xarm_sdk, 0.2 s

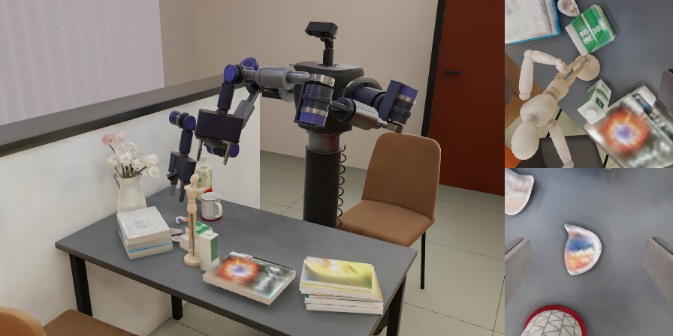R 581 -177 116, 23 0 -97, 3 -100 0, 68. L 557 87 346, 22 -9 -97, -92 32 -24, 90. Camera 1327 1480 891, -53 -78 -34, -83 56 0
right.set_servo_cartesian([581.1, -176.8, 116.0, 179.8, -13.5, 2.0])
right.set_gripper_position(641)
left.set_servo_cartesian([557.5, 87.5, 345.9, -166.3, -0.7, -109.4])
left.set_gripper_position(845)

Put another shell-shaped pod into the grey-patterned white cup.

right.set_servo_cartesian([608.7, -115.9, 91.1, 179.8, -16.0, 15.0])
right.set_gripper_position(639)
left.set_servo_cartesian([557.6, 87.5, 345.9, -166.3, -0.7, -109.4])
left.set_gripper_position(850)
